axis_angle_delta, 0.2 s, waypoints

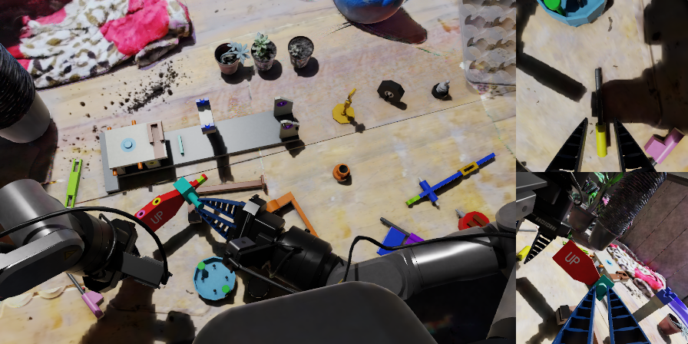R 335 49 111, 64 75 -13, 66 -46 59, 13. L 278 208 26, -9 -17 -98, -86 51 -1, 32. Camera 144 -7 841, 30 -6 -95, -21 -98 0

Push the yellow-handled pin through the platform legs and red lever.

right position: 0.0 0.0 0.0; rotation: 0.38 0.03 0.92 0.1; gripper: 0.0
left position: 0.7 1.2 0.0; rotation: -0.86 0.47 0.18 8.0; gripper: 3.2
